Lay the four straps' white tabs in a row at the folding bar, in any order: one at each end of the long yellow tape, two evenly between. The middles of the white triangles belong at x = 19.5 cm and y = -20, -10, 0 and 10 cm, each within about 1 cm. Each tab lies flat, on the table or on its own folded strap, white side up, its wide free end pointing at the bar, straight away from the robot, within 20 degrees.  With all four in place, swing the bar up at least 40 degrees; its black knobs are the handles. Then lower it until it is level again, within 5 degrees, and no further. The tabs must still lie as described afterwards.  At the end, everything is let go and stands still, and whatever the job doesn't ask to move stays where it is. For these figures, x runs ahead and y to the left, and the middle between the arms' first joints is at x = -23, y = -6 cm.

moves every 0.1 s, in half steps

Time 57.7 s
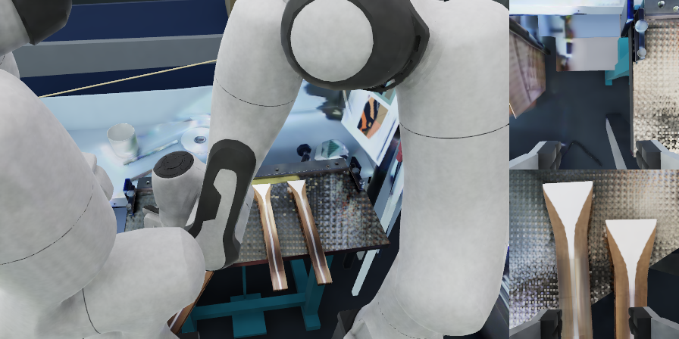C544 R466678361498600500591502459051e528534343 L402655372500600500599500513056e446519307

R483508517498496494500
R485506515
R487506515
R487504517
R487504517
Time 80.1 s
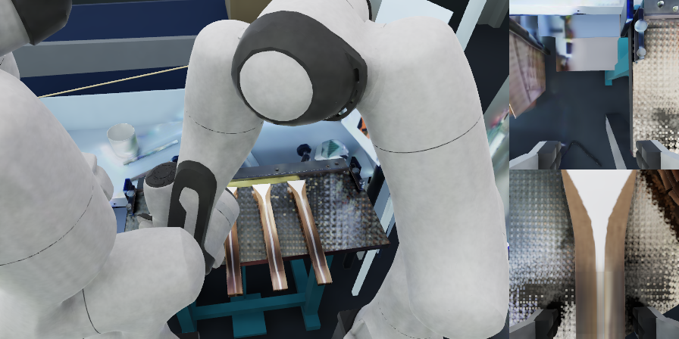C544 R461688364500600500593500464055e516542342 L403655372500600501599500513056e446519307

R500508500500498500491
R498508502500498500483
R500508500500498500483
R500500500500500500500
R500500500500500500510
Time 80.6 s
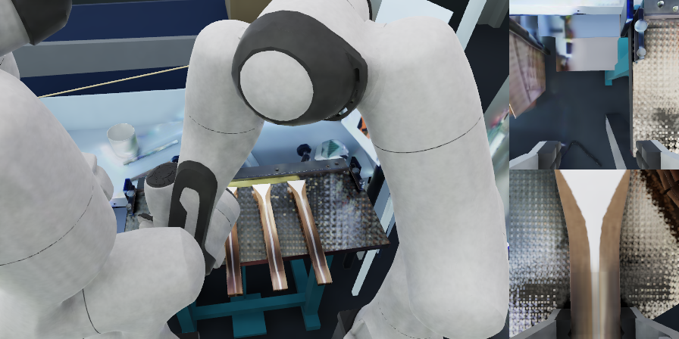C544 R462688364500600500593500464032e517542342 L403655372500600501599500513056e446519307

R500500500500500500510
R500500500500500500509
R502500498500500500483
R502500498500500500491
R500500500500500500489
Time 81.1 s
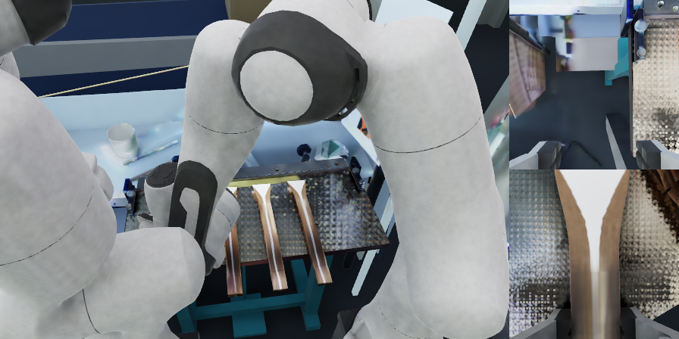C544 R461688364500600500593500464032e517542342 L403655372500600501599500513056e446519307

R500500500500500500491
R500500500500500500491
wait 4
R500470502
R502438502500500498490
R501410538500492498490
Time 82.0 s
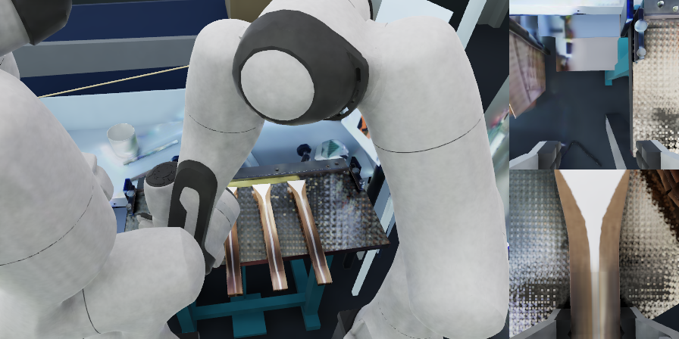C544 R461687365499600501593501464032e518541342 L403655372500600501599500513056e446519307

R504386571498484498490
R509388593498470498490
R514400603498460498490
R516428572498466496490
R514454549498460496490
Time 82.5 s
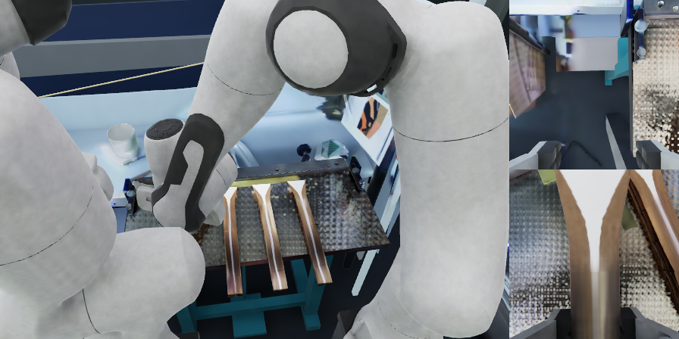C544 R461673381499600501597502478032e526536344 L403655372500600501599500513056e446519307

R510470531496452496490
R508486531496446496490
R507494539498444496490
R507520535498454496490
R506540525498466496490
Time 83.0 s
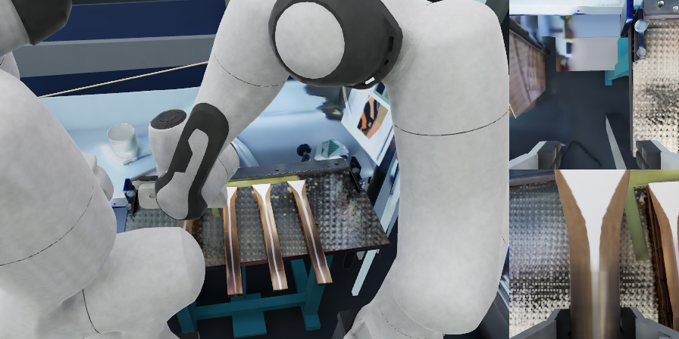C544 R462674387499600501600501505032e527537348 L403655372500600501599500513056e446519307

R503548514496476496490
R497540508498484498490
R495534508498488500490
R493524508500490502490
R495516508500492502490
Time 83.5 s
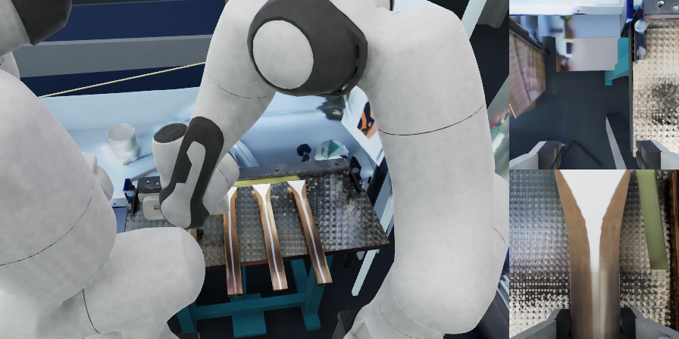C544 R462683387501600500599499510032e522542352 L403655372500600501599500513056e446519307

R497512508500492500490
R499510508500494500490
R499508510500494500490
R499508510500494500490
R499506510500494500490
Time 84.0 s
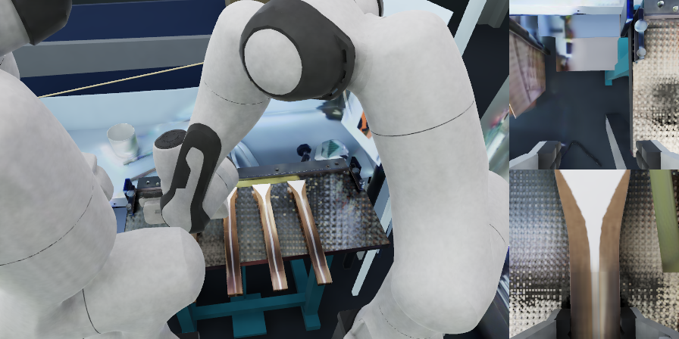C544 R462687387501600499599499511032e520545354 L403655372500600501599500513056e446519307

R499502510502494502490
R501498510502494502490
R501494508502494502490
R501492508
R501492508
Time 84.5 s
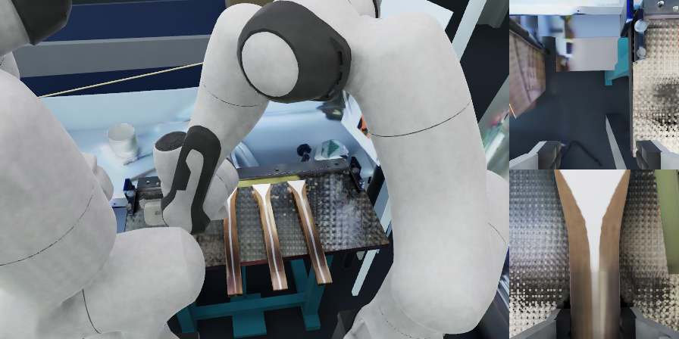C544 R461688387501600500599499511032e520546354 L403655372500600501599500513056e446519307

R501492508
R503492508
R504492506
R502492504
R500492500
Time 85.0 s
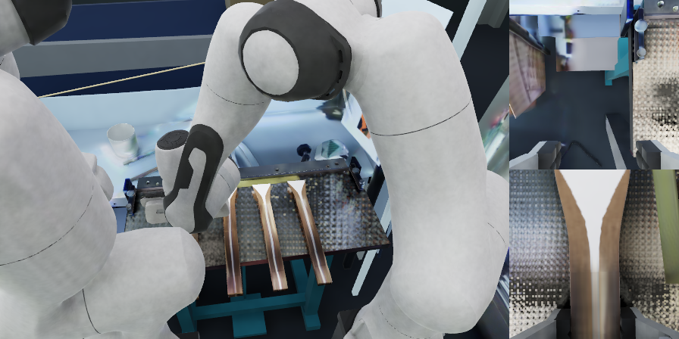C544 R462688389500600500599500513032e520546355 L403655372500600501599500513056e446519307

R498494496
R498494494
R500494494
R500494496
R502494498
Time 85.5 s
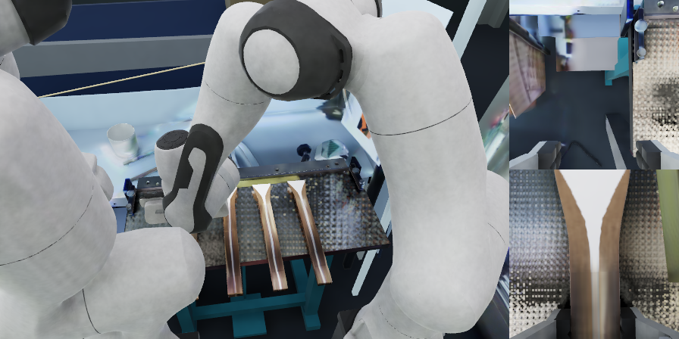C544 R461687389500600500599500514032e520545355 L403655372500600501599500513056e446519307

R504496498
R504496498
R504498498
R504498498
R506498498
R504498498
R504500498
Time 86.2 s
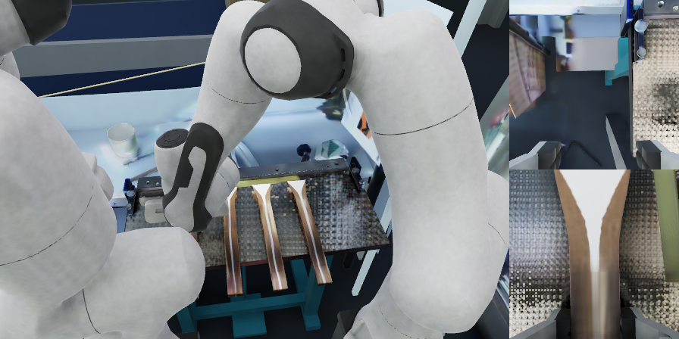C544 R461687389500600500599500514032e521545355 L403655372500600501599500513056e446519307

hold
hold
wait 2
R500500498500500500527
R500500498500500500527
R500500498500500500521
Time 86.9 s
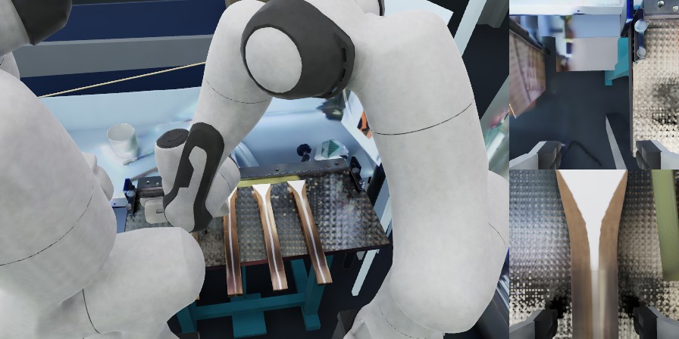C544 R462687389500600500599500514059e521545355 L403655372500600501599500513056e446519307

hold
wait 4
R498498500
R498496500
R498484500
R500472502
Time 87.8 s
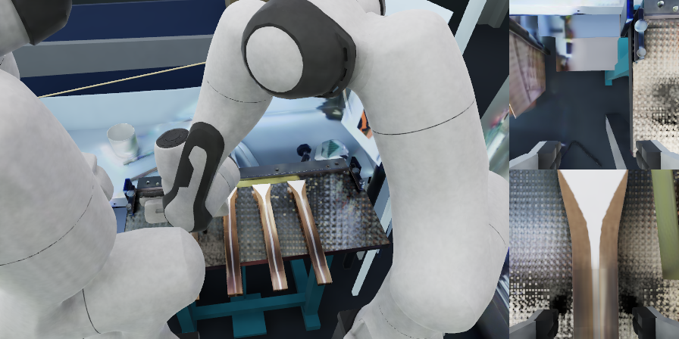C544 R461686388500600500599500514057e522544354 L403655372500600501599500513056e446519307

R500446502
R502424500
R524416502 L510506521498500500513
R548414504 L521510540496500500513
R560428503 L526514552494500500506
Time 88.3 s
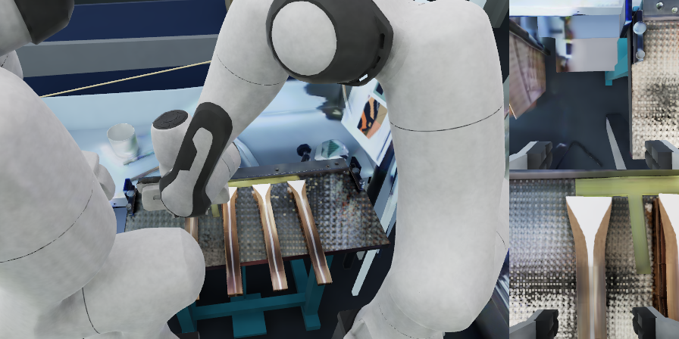C544 R464674389501600501599499513057e529537351 L404655375499600500599501513069e446519309

R576442504 L537520569492498497500
R582454502 L542524580490498497500
R586460503 L545528586490496495500
R562472499 L533522565490496495500
R562470501 L533522565490496495500
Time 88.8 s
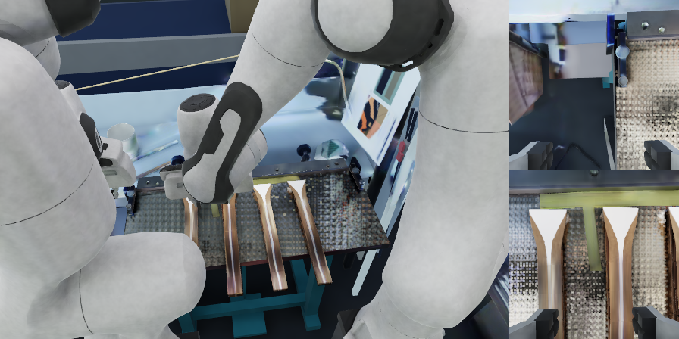C544 R478667391502600501599498513057e539529346 L410658388499600497599502512069e446521321

R564468501 L535522569488496495500
R574466504 L542520580488496495500
R556472502 L535516563490496495500
R560468505 L537518565490496495500
R564466505 L537520569488496495500
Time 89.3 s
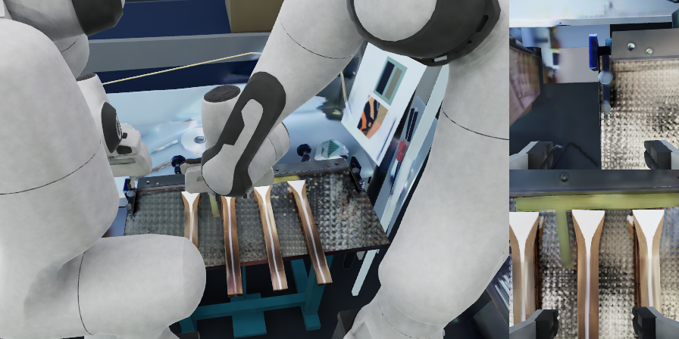C544 R489662392502600500599498513057e546525342 L416661399499600493599502512069e447524332

R574462506 L542520580488496495500
R558468505 L533516563490496495500
R554470506 L535518567490496495500
R550470506 L537520569491496493500
R554470506 L542520580489494493500
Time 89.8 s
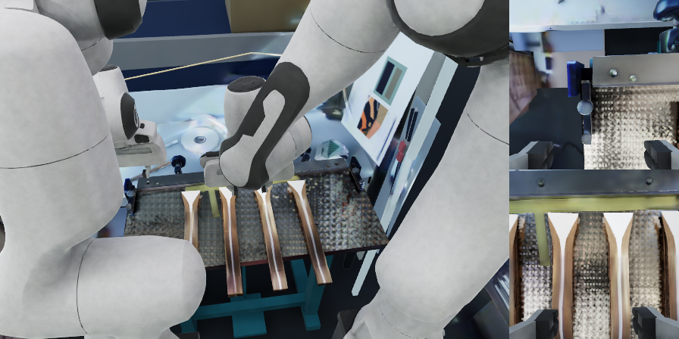C544 R500658393502600500599498513057e553522337 L422665411499599488599502512069e449529342

R542476505 L535514563491496493500
R526482504 L537516569490496495500
R510488503 L538516573490496495500
R502492502 L544518584490494495500
R500494504 L535512565492496495500
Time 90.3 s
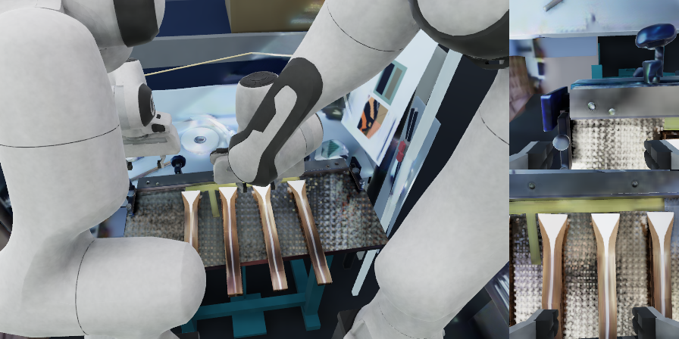C544 R505656393501600500599499513057e557521333 L429668424500599484599502512069e450535351

R498496504 L537514569490496495500
R498496504 L539516571491496493500
R498498502 L544516584489496493500
L535512567491496493500
L537516571490496495500
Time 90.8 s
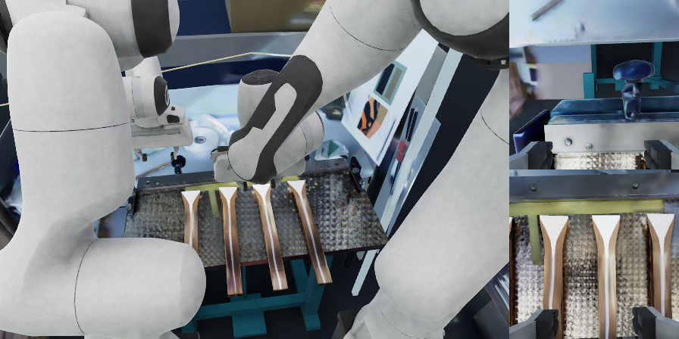C544 R505655393500600500599500514057e557521333 L435671436500598480599502512069e452542360

L540518573490496495500
L544520582490496495500
L541536571491496493500
L534546557492496493500
L523552540494496494500
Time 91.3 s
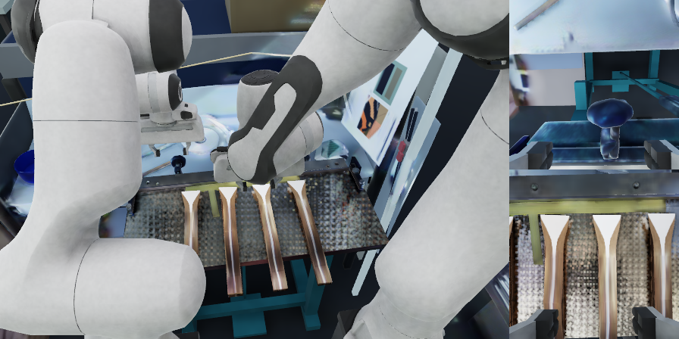C544 R504655393500600500599500514057e557521333 L441678446501597476599502512069e453551368

L516542527494496496500
L513532519496496496500
L511522515498496496500
L511514513498496496500
L509510511500496494500
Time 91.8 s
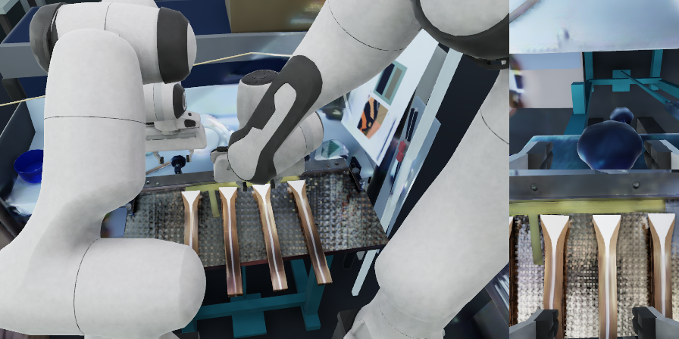C544 R505655393500600500599500514057e557521333 L441686448501597474599502512069e454557373

L509508511500496494500
L509508511500496494500
L509510511502496496500
L509510511502496496500
L509504511502496496500
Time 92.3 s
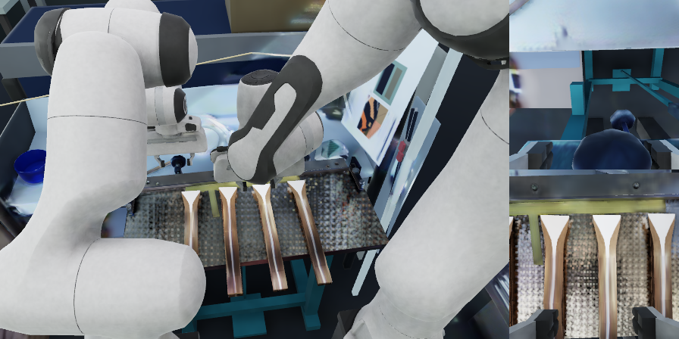C544 R504655393500600500599500514057e557521333 L442689447501596473599502513069e454560374

L509498513502496494500
L507492513502496494500
L507490513502498494500
L507490513502498496500
L507490511
